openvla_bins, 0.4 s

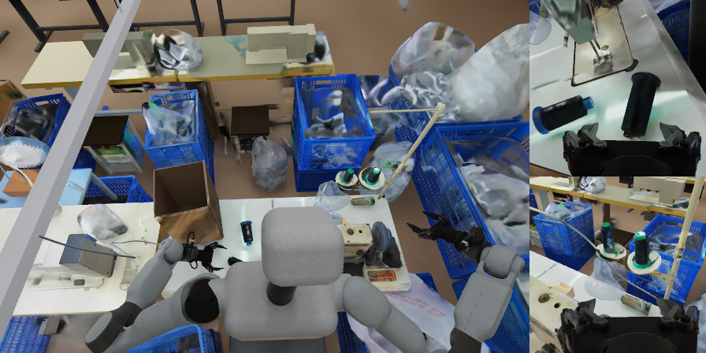R 606 167 1118, -41 -30 86, 85 -47 24, 89. L -191 390 1334, 71 28 65, -12 95 -28, 89. Camera 1421, -3 -53 -85

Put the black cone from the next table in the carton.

128 128 128 128 128 128 255 132 133 131 128 135 161 255
